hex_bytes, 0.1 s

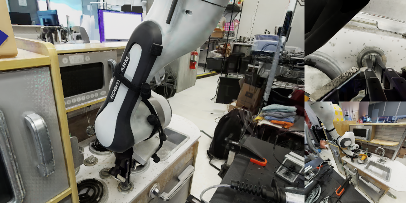R -65 458 457, 0 100 0, -47 0 -88, 8. Camera 552, 2 37 93, 100 -4 0

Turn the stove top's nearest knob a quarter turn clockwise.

800800800800800800FF4
